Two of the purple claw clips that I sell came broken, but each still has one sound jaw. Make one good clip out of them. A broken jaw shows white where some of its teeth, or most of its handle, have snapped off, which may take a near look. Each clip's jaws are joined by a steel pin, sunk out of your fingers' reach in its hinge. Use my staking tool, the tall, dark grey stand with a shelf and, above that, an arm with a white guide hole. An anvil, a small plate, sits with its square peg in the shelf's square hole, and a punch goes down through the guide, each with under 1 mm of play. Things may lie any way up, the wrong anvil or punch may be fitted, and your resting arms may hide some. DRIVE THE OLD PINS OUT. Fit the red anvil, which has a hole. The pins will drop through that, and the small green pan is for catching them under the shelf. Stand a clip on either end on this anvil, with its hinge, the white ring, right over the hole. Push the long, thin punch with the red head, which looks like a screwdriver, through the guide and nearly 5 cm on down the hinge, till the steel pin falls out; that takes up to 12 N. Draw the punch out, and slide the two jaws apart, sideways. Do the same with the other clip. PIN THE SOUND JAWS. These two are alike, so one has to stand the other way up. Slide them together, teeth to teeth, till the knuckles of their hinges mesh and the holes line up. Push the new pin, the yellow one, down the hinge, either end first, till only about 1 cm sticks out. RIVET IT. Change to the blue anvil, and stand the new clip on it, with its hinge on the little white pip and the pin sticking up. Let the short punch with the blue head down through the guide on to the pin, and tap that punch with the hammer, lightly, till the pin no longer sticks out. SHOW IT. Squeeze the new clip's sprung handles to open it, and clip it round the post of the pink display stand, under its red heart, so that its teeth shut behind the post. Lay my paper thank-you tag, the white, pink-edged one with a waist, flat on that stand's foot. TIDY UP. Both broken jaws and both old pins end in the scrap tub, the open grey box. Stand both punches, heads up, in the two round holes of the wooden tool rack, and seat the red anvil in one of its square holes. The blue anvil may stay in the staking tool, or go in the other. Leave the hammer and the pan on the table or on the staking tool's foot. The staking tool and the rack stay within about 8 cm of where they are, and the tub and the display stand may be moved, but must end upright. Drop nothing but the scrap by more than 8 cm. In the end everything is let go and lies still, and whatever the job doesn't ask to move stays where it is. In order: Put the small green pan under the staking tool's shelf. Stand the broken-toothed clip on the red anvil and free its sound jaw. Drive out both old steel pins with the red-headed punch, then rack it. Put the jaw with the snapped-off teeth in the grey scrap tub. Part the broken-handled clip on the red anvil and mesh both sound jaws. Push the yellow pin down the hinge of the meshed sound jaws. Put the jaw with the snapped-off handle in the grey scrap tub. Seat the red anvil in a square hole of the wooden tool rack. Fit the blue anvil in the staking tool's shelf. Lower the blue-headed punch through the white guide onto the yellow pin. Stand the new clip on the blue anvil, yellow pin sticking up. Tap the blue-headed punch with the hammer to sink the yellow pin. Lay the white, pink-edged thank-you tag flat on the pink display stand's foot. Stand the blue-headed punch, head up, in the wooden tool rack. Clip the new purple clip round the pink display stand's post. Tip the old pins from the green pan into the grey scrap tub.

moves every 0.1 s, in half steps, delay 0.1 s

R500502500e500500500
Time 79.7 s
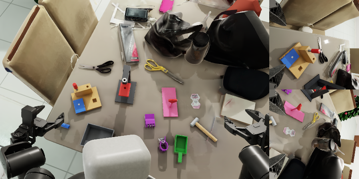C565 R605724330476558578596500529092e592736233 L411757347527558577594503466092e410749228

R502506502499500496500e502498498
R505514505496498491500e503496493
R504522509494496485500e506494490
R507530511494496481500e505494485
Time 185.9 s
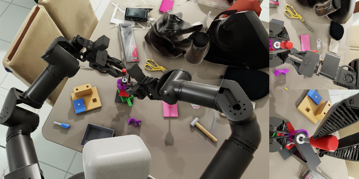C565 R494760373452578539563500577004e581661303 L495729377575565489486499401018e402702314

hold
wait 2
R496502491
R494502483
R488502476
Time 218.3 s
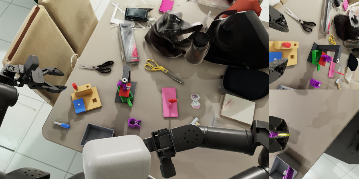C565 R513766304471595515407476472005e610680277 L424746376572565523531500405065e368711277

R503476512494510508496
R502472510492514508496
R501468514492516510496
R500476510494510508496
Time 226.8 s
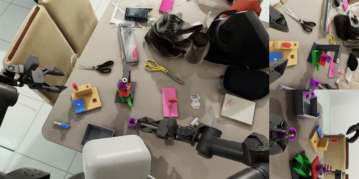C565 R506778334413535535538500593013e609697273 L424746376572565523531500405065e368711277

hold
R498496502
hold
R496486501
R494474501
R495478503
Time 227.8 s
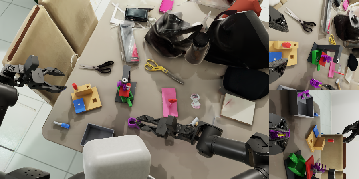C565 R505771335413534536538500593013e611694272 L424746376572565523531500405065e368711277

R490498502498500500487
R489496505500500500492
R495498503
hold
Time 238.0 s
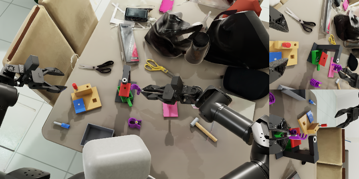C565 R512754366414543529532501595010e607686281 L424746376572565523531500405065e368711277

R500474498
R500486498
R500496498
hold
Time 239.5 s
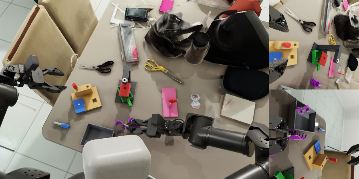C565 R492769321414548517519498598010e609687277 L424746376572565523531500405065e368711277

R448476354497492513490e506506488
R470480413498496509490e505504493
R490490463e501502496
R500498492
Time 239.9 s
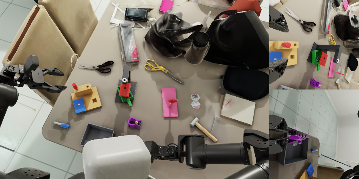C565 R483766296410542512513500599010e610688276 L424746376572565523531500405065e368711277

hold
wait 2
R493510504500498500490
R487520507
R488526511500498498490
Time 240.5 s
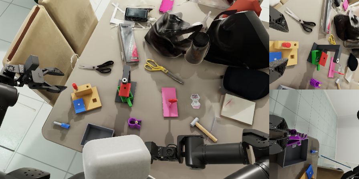C565 R482766296410542511513500599010e609688277 L424746376572565523531500405065e368711277

R488526511
R486526511500496500490
R486526511
R492516520
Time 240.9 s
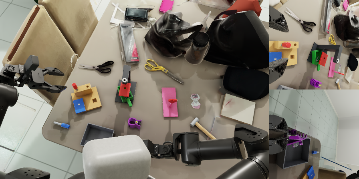C565 R479771298410542509510500599010e605691282 L424746376572565523531500405065e368711277

R498506527
R501502531
R501502531
R503504530
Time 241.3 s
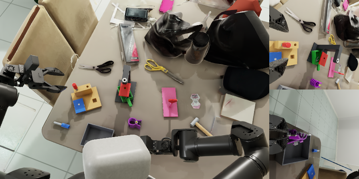C565 R478772303410542509510501599010e603692284 L424746376572565523531500405065e368711277

R502504526
R503504522
R498504517
R493502516
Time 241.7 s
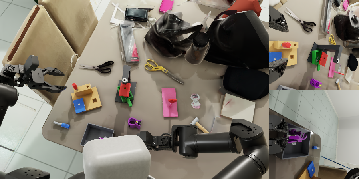C565 R478772306410542509510501599010e602691286 L424746376572565523531500405065e368711277

R491500514
R493502514
R494502512
R496502511
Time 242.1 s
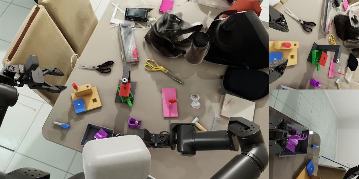C565 R476772309410542509510500599010e601692287 L424746376572565523531500405065e368711277

R496502509
R496502509
R496502509
R496502509
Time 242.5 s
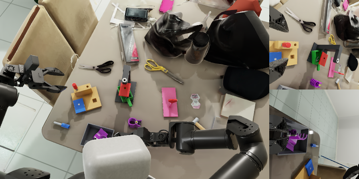C565 R475772310410542509510500599010e600692288 L424746376572565523531500405065e368711277

R495502507
R497502507
R498502509
R496504509
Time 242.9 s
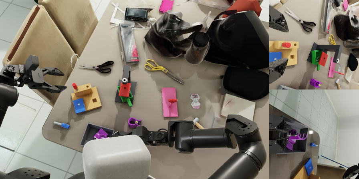C565 R474772311410542509510500599010e599692289 L424746376572565523531500405065e368711277

R495502507
R497502507
R498502509
R496502509
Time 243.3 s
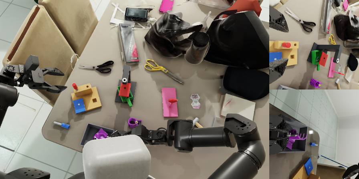C565 R474772313410542509510500599010e599692290 L424746376572565523531500405065e368711277

R497502507
R499502504
R500504502
hold
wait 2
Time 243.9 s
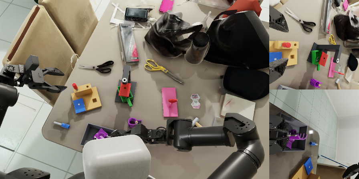C565 R473772313410542509510500599010e598692291 L424746376572565523531500405065e368711277

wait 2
R489502498
R476504495
R472506492
R472506494
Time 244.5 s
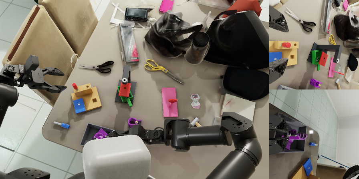C565 R470773313410542509510500599010e596693292 L424746376572565523531500405065e368711277

R474506494
R472506494
R481506496
R483508496
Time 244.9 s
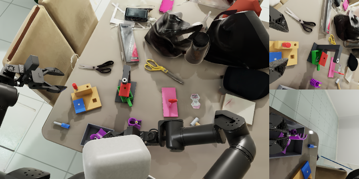C565 R465774312410542509510500599010e592695295 L424746376572565523531500405065e368711277

R479514497
R474516496
R476514495
R479514497
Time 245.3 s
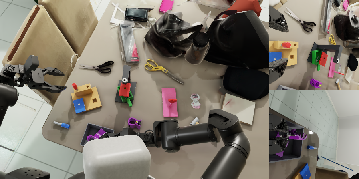C565 R460776311410542509510500599010e588698297 L424746376572565523531500405065e368711277

R481512496
R485510497
R492504500
R498502500
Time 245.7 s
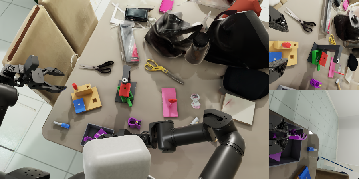C565 R457779310410542509510500599010e585700299 L424746376572565523531500405065e368711277

R500500502500502500514
R500500502500502500513
R500500500500500500511
hold
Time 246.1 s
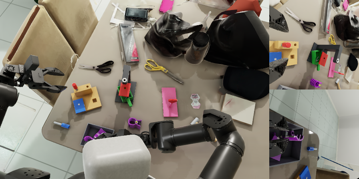C565 R457779310410542510511500599020e585701299 L424746376572565523531500405065e368711277

hold
hold
hold
R508490498500500500491
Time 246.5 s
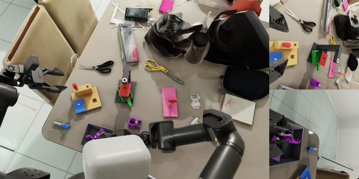C565 R457779310410542510511500599022e585700299 L424746376572565523531500405065e368711277

R514480497500500500491
R518476498500500500493
R518476498
R518478498
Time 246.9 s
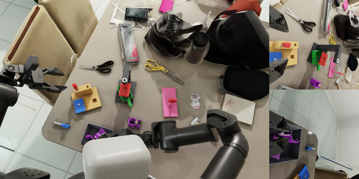C565 R459775310410542510511500599014e588698298 L424746376572565523531500405065e368711277

R518478498
R514484499
R508492498
hold
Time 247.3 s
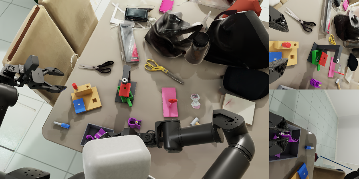C565 R462771310410542510511500599014e591694296 L424746376572565523531500405065e368711277

hold
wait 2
R501500504e500500500
R504498516500496502500e503506495
R508494533501494506500e509512488
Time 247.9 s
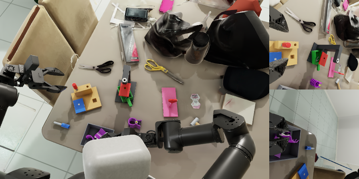C565 R462771310410542508510501600014e592695295 L424746376572565523531500405065e368711277

R516492552502496508500e514518482
R528492561502494508500e517522478
R545492570504494507500e520522473
R563496576503494505500e521524468
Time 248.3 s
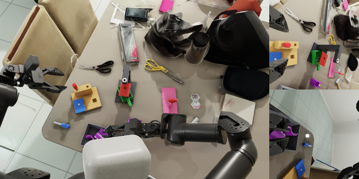C565 R467769318407537503503500600014e595698292 L424746376572565523531500405065e368711277

R581502574502492502500e523524466
R598506570504494499500e523522464
R613510562503496497500e523518464
R622516550501496496500e521516465
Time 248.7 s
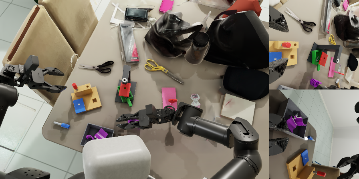C565 R487769332407537495494499600014e600702284 L424746376572565523531500405065e368711277

R622518540501496494500e519514467
R617518527500496492500e516510470
R603514518499498494500e515506474
R578510511499500494500e510504481
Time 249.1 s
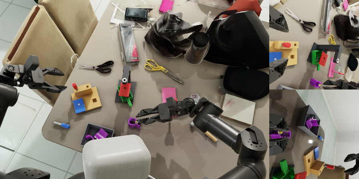C565 R511772337409541491490500599014e604704278 L424746376572565523531500405065e368711277

R546508506e506502488
R517502504e501502496
R504502501
hold
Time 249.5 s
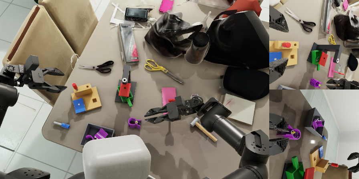C565 R517773338410542491490500600014e605704276 L424746376572565523531500405065e369711277

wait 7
L502500502e500500502
L508500506502498500500e502502502
L517500512503496497500e502504502
L530500516505494495500e504506501
L537502518507492494500e507510503
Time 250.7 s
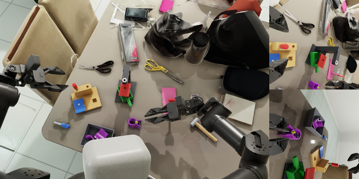C565 R517773338410542491490500600014e605704276 L426746378572564528534502406065e369712277

L544502521506492492500e507512503
L548502522506490490500e509512504
L553500525508488492500e509514504
L557500524510488491500e511516502
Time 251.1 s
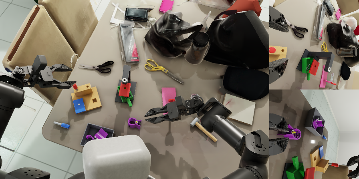C565 R517773338410542491490500600014e605704276 L435745384573557538543506410065e371714277

L560502521508486490500e511516502
L562502521506484488500e513518503
L561500517506484488500e513518503
L560502513504482489500e515520503
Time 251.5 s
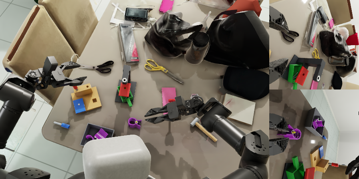C565 R517773338410542491490500600014e605704276 L445745389571550549553508415065e373717278

L559504509502480491500e515520503
L560506503502480491500e515520503
L557506497500482492500e515520501
L554512492498482492500e516520500
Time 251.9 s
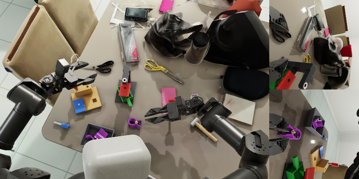C565 R517773338410542491490500600014e605704276 L456745392565544562567506426065e376721278

L550512486499480494500e516520500
L547514479495480495500e516520500
L543514474493482497500e517518502
L539514473496484499500e516518500
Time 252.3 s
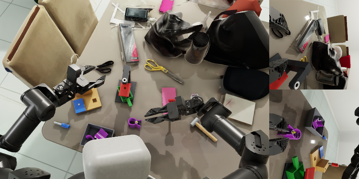C565 R517773338410542491490500600014e605704276 L465747390556543571578502438065e379724278

L536514467494486499500e516518500
L532516462492486500500e516518500
L528514463494486501500e516516500
L526514461495488503500e514516499
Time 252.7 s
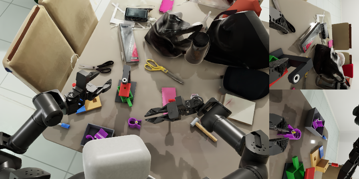C565 R517773338410542491490500600014e605704276 L470750385546546576586500448065e382728279

L522514460493490504500e514514499
L518510461495492503500e514512499
L514508464495494503500e512512499
L515510466495494503500e510510500
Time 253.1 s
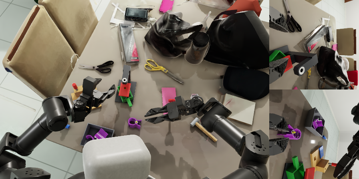C565 R517773338410542491490500600014e605704276 L473752377538550578590500456065e385730278

L510506473497494505500e511508502
L511504477e508506500
L509500484498498500500e506504501
L504502489e504502501
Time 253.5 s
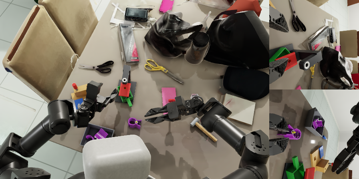C565 R517773338410542491490500600014e605704276 L474753372534553578591502459065e386732278

L505500495e502502502
L503500497
L503502497
hold
hold
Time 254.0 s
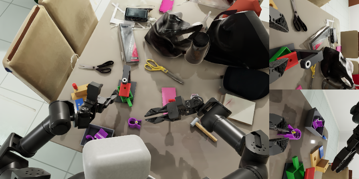C565 R517773338410542491490500600014e605704276 L474753372533554578592502460065e387733278

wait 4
L524516499502490500500
L546534496504478499500
L554540486499484496500
L554540486499484496500
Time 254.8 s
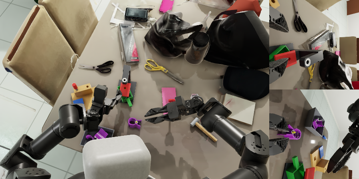C565 R517773338410542491490500600014e605704276 L479757371525551582595502469065e395738277

L552540494502476498500
L556540485499484496500
L541542509499492496500
L527546539
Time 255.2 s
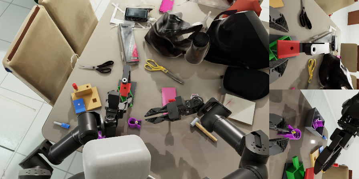C565 R517773338410542491490500600014e605704276 L489764371516550585598500482065e408745275

L521538536500496500500
L509518523
L505510511
L500502508
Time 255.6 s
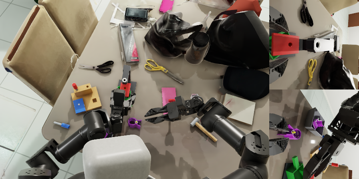C565 R517773338410542491490500600014e605704276 L492770376514550586599500484065e413746277

L499500504
L498500502500500500460
L498500502500500500460
L498500502500500500460
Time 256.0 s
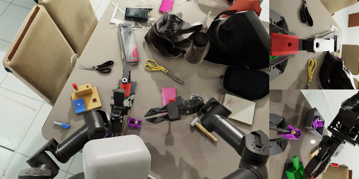C565 R517773338410542491490500600014e605704276 L492770377514549586599500484051e413746277

L500500502500500500460
L500500502500500500460
L500500502500500500460
L500494502
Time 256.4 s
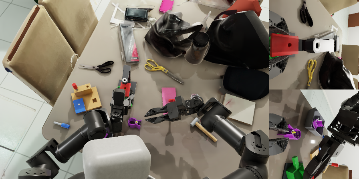C565 R517773338410542491490500600014e605704276 L492770377514549586599500484052e413746277

L500488502
L500482502
L500480502
L484458493500494500490
